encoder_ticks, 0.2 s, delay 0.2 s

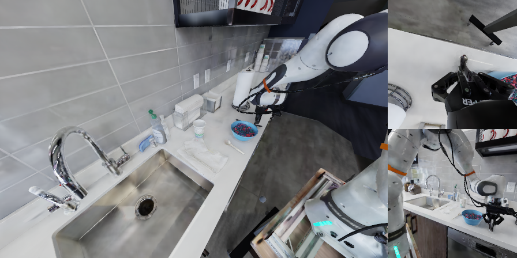R joints 2 26 -25 -122 19 145 -71, 518 -235 28, -2 -1 -100, -54 84 0, 15. Camera 158 511 596, 66 -38 -65, -52 -85 -3
2068,2349,1759,662,2268,3697,1244,15

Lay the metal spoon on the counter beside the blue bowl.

2049,2370,1777,678,2290,3704,1229,0
